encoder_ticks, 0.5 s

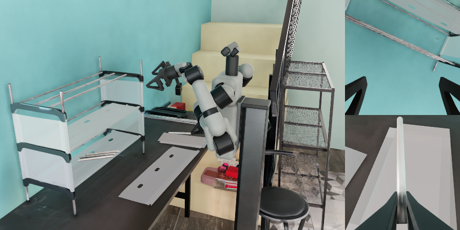R joints 53 15 44 -137 6 24 -53, 295 -348 67, 78 25 -58, 30 -95 -1, 10. L joints 38 64 126 -140 16 -49 -73, 276 269 564, 93 -2 -37, -14 91 -39, 89. Camera -382 1612 943, 36 -87 -34, -92 -38 0
2655,2216,2548,485,2117,2318,1447,10,2481,2776,3479,450,2234,1492,1214,89

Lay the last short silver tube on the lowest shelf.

2648,2315,2354,357,2007,2379,1436,0,2481,2776,3479,450,2234,1492,1214,89
